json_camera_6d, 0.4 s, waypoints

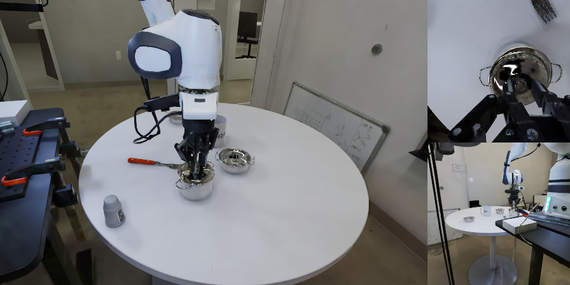R -41 59 601, -5 85 52, 64 -37 67, 32. Camera 458, 6 -85 -52
{"arm": {"position": [-0.041, 0.059, 0.601], "rotation": [-0.766, -0.369, 0.526, 0.640, -0.371, 0.673], "gripper": 0.032}}

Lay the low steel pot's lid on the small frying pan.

{"arm": {"position": [-0.018, 0.015, 0.611], "rotation": [-0.680, -0.418, 0.603, 0.731, -0.319, 0.603], "gripper": 0.026}}
